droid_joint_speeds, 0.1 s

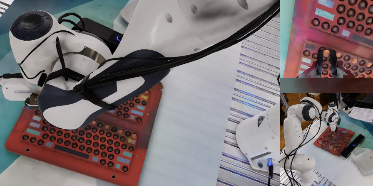R joints 28 33 -13 -113 12 143 118, 590 153 39, -1 0 -100, -92 -40 1, 14. Camera 385 415 733, 1 -50 -87, -93 -31 18

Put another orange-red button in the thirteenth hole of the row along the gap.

[-0.01, 0.07, 0.01, 0.08, 0.01, -0.01, 0.00, 0.87]
